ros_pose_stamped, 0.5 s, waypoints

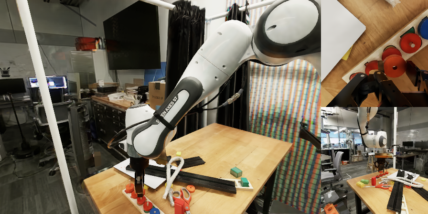R 570 193 64, 0 0 -100, -77 63 0, 36. Camera 127 479 530, 72 -65 -24, -68 -73 -3
pose: {position: {x: 0.5697, y: 0.1926, z: 0.0635}, orientation: {x: 0.428, y: -0.904, z: -0.001, w: 0.000}}
gripper: {position: 0.0357}

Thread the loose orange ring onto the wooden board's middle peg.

pose: {position: {x: 0.5688, y: 0.1921, z: 0.0530}, orientation: {x: 0.429, y: -0.903, z: -0.001, w: 0.001}}
gripper: {position: 0.0004}
